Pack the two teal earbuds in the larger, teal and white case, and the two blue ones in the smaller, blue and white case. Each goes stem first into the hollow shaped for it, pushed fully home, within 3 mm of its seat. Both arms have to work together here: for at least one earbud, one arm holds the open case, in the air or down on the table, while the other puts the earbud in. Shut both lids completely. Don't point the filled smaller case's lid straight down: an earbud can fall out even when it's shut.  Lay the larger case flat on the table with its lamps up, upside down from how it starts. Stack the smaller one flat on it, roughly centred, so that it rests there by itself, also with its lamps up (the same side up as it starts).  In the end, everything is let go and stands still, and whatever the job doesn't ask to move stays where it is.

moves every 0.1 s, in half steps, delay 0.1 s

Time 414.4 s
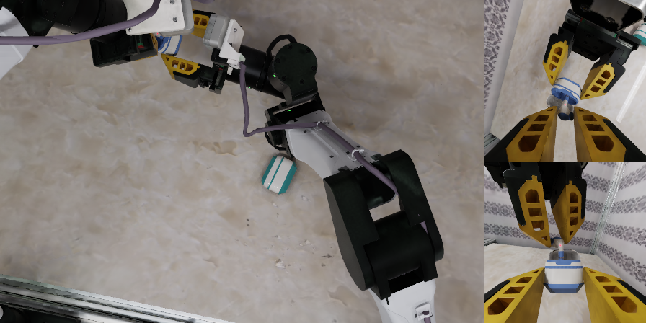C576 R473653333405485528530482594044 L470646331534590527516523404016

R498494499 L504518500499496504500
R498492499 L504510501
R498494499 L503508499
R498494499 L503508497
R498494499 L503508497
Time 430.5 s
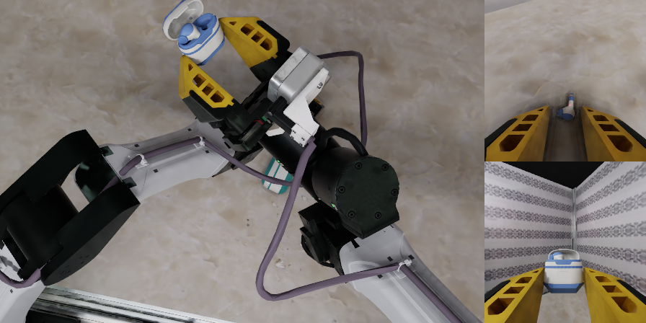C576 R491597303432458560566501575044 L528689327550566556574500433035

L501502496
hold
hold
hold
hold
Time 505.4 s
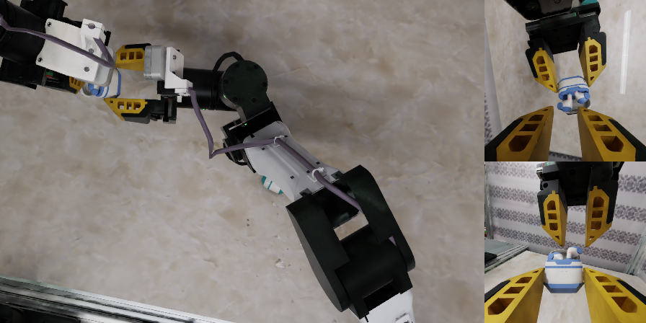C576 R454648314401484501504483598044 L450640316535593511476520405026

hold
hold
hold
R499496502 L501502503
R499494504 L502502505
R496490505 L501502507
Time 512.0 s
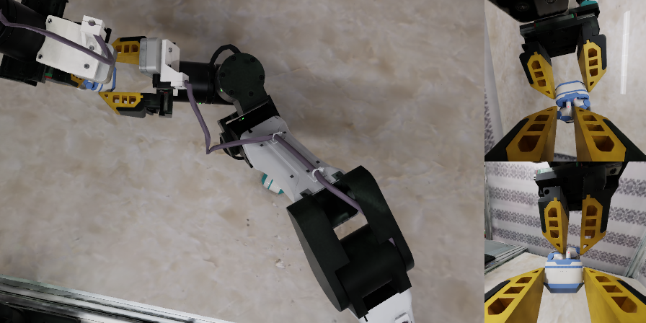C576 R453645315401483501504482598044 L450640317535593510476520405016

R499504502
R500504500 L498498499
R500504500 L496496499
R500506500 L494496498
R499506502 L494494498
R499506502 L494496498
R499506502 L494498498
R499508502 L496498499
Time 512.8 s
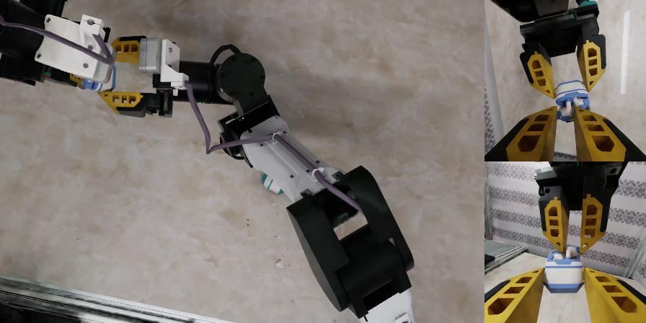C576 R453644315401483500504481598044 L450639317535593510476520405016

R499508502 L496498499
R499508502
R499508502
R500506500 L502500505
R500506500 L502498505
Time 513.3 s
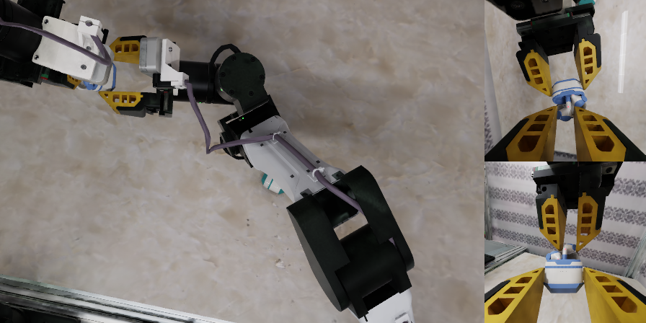C576 R453645315401483501504482598044 L449639316534594509476518405016

R500506500 L502498505
R500504500 L505498504
R500504500 L505498504
R500504500 L505498504
L505498504
L505498504
L505498504
L505498504
L505498504
L504500506
R501500498 L505500509
L504498510
R499498497 L506500513
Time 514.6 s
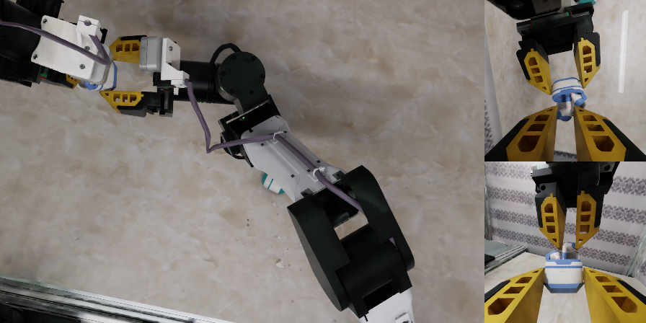C576 R453645315401484501504483598044 L449639316534593509476519405016

R498496495 L504502510
R494494489 L503506508
R491494485504496501490 L501510507
R491494485504496501490 L501510507
R491494485504496501490 L501510507
R494494489504496501490 L501508507
R496494490 L501508507
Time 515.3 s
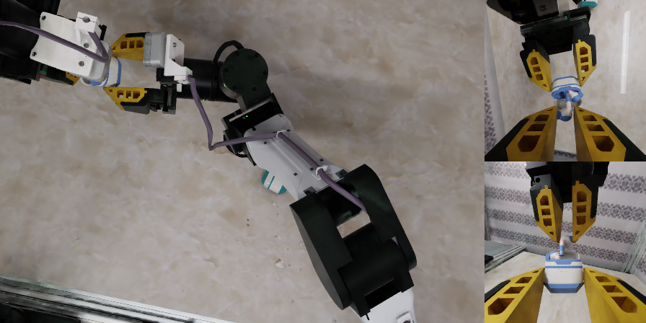C576 R454646317401484503505484599044 L449638317535593511476520405016

R497494490 L502510505
R497494492 L501508503
R497494492 L499504502
R497494492
R497494492
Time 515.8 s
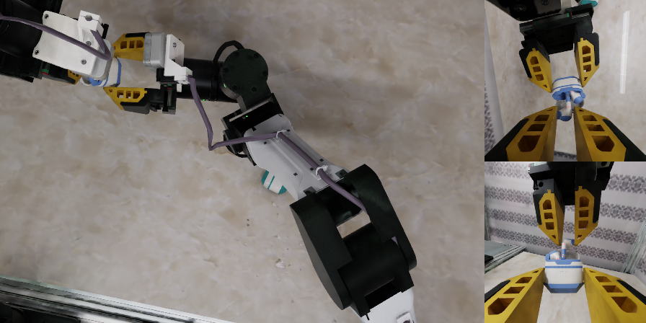C576 R454646317401484503505484599044 L450639317535593510476519405016

R497496492
R498498495
hold
hold
hold
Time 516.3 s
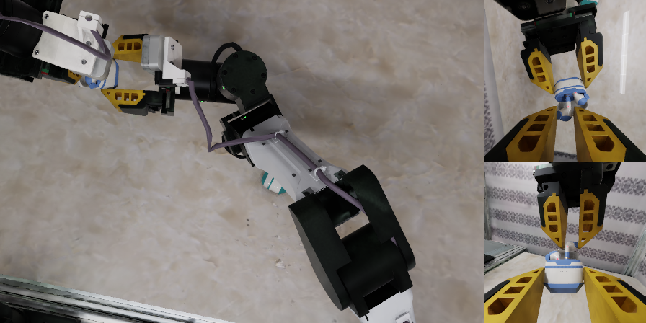C576 R454645316401484501504482598044 L450639317535593510476519405016

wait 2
R501496503 L501502503
R499494504
R498492506 L500500504
R497490507 L500500506
R497490507 L500498504
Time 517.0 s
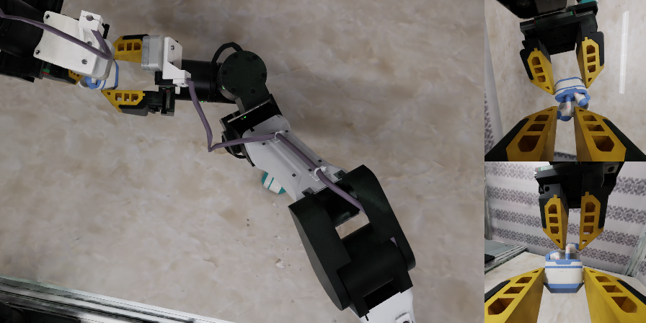C576 R454645316401484501504482598044 L450639318535593509476519405016

R497490507 L500498504
R497490507 L500498504
R497492507 L500498504
R498494506
R500498504
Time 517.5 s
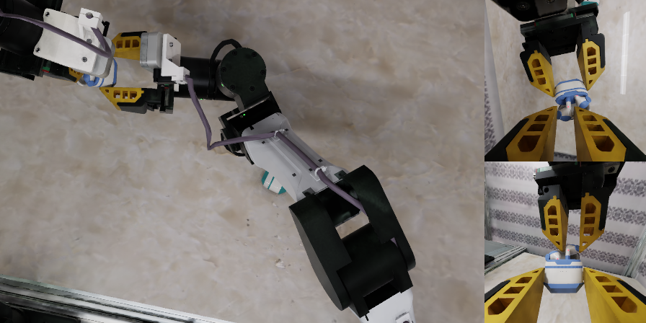C576 R453644316401484501504482598044 L450638318536593510476520405016

L497504501
hold
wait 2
R501498503
R500498504
R500496504
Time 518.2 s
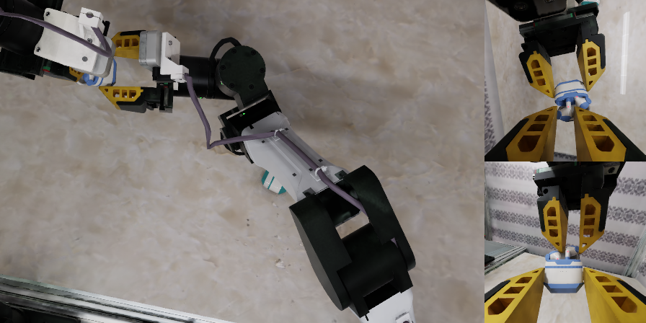C576 R453644316401484501504483598044 L450639318536593510476519405016

R500494504
R500496504
R500496504
R501496503
R501496503
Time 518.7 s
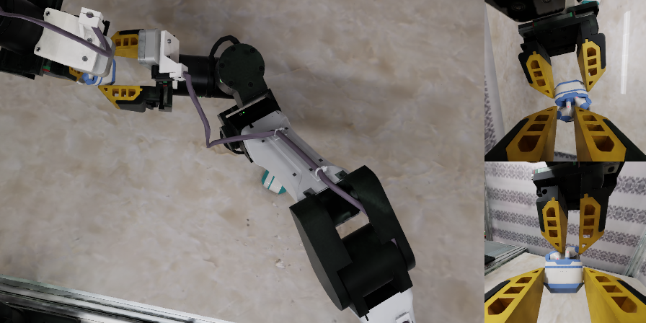C576 R453644317401484501503483599044 L450639318535593510476520405016

R501496503
R501496503
R501496503
R501496503
R501496503
R501496503
R501496503
R501496503
R502496501
R502496501 L499500497498500499514
hold
R502496501
R502496501 L500502494498500499494
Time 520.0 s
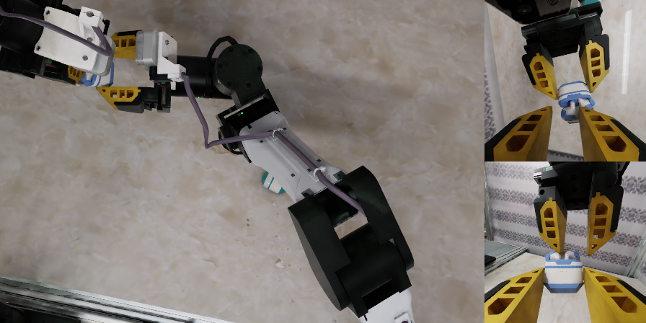C576 R452644316401484500503483599044 L450639319535593511476520405029

R501496503 L500502496498500499495
R500496500 L500502496498500499494
L500502496
L500502496
L500502496
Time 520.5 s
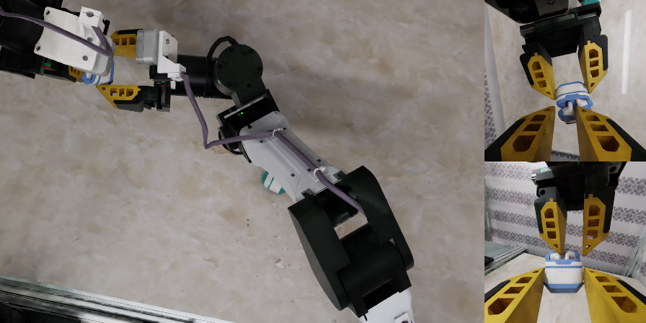C576 R452644317401484501504483598044 L450639319535593511476520405021

L500502496
L500502496
L500500496
L498498495
L495492496
L493488495
L491482494
L488476493
L485470494
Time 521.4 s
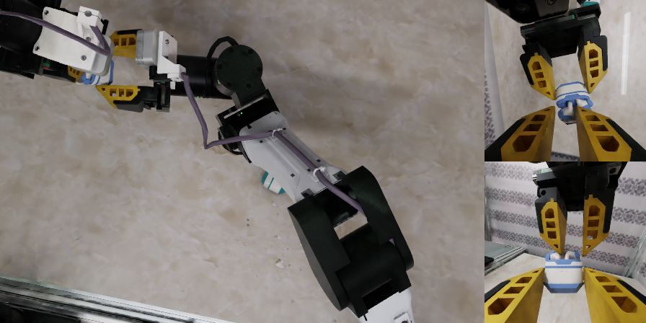C576 R452643316401484501504482598044 L450638318536593510476520405021

L483466495
R503506503 L486470498
R502508505 L490476504
R502510505495500496490 L494482509
R502510505495500496490 L499480513506500500500
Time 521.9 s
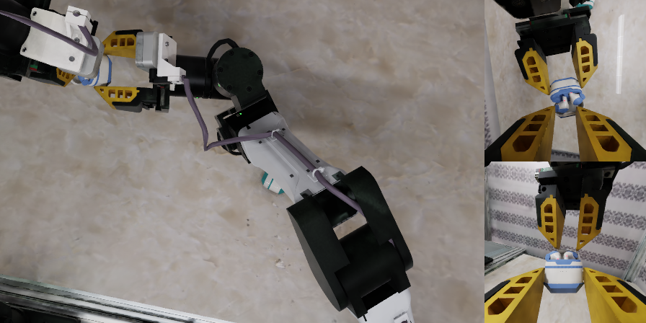C576 R452642316402482500504480598044 L448636316536593507476516404021

R500510504495500496490 L498480514508500501500
R497510501495500496490 L498480514508500501500
R496510500494498498490 L499482513509500499500
R496508499494498498490 L499488508
R498506499 L500494504
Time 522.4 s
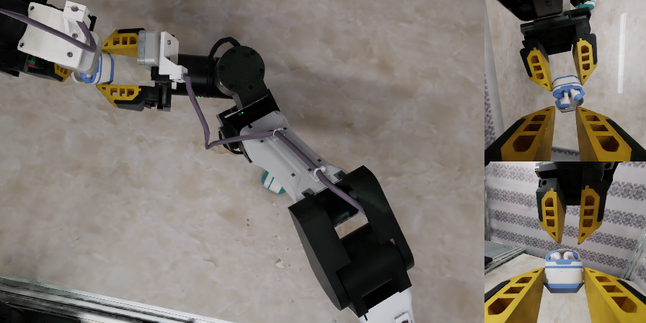C576 R453642316402483501504480598044 L448635317535593509476518405021

R498506499 L500496504
R498504499 L501496503
R499502497 L501496503
hold
hold
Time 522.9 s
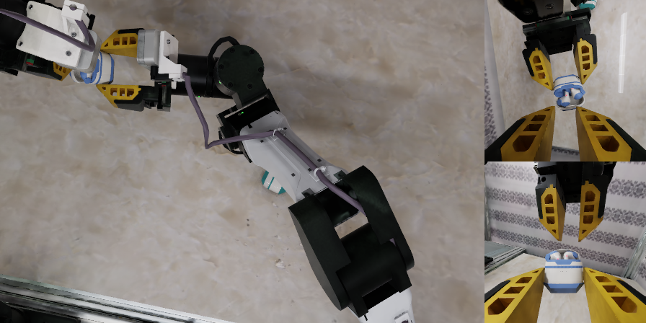C576 R452643317401483501504482598044 L447634317535593509476518405021

hold
hold
hold
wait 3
L500502483504494500495
L501504470507490499495
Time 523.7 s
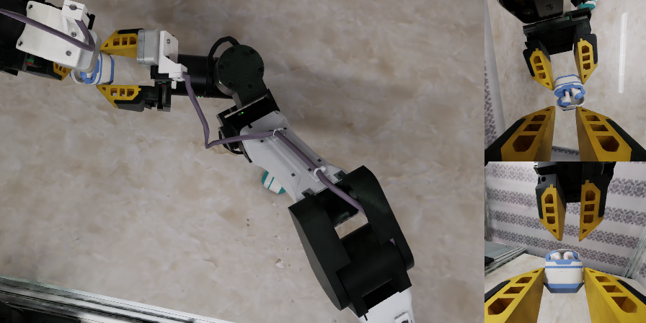C576 R452643316401483501504482598044 L447634317535593509476519405020

L501504466507488499494
L503498471510486497494
L509502478510488497494
L511512478507488499495
L510512485506490500495
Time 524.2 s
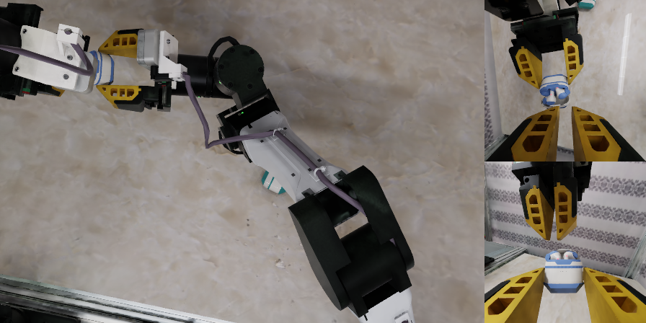C576 R452643316401483501503482598044 L446636311535593513481520404010

L509510489506490500495
L508508490504492500495
L510512487504492500500
L510512485504490500500
L510510487504492500500
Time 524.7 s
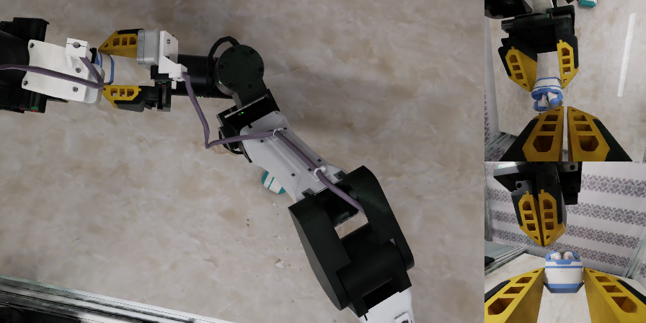C576 R452643316401483501503482598044 L447638309534593515485521403000

L507502494505494498507
L505500498505496498500
L503502497
L502502494
L503502493
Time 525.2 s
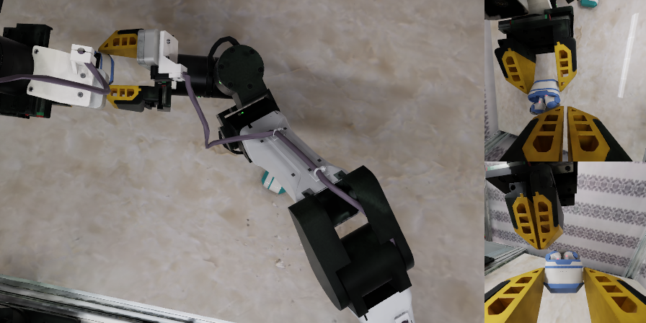C576 R452643316401483501503482598044 L448639308533593517487523404000

L502500494
L503498499
L502500501
hold
hold
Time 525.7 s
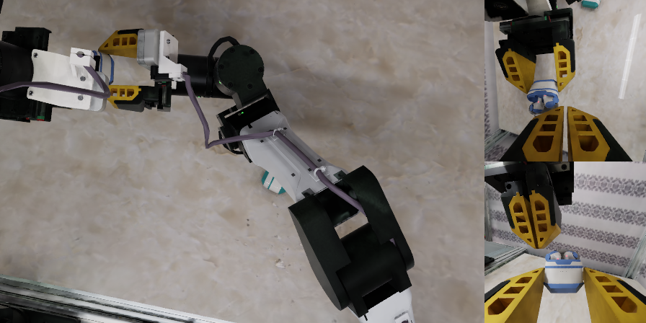C576 R452643316401483501503482598044 L448638308534592519488524404000

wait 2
L504506500
L510508502
L514510503
L513508505
L509508510
L504508512
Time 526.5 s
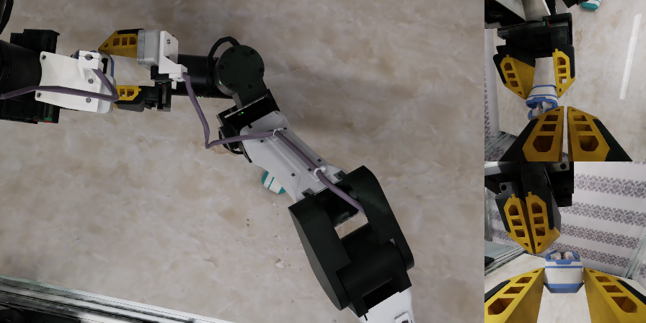C576 R452643316401483500504482598044 L450639308534592519487525404000

L503508514
L502508516
L501506518
L503506520
L503506520
L503504520
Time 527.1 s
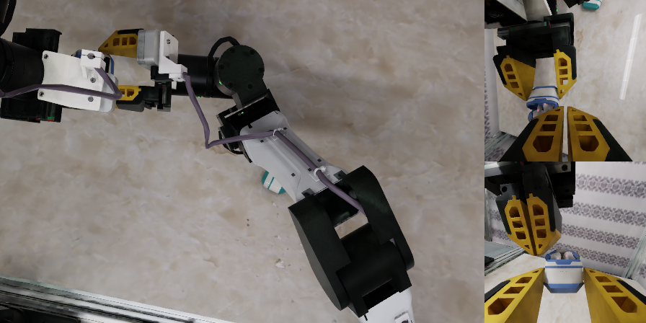C576 R452643316401483500504482598044 L450640308534592519487524404000

L501500518
L501498518
L501498518
L501498518
L501500513
L501502507
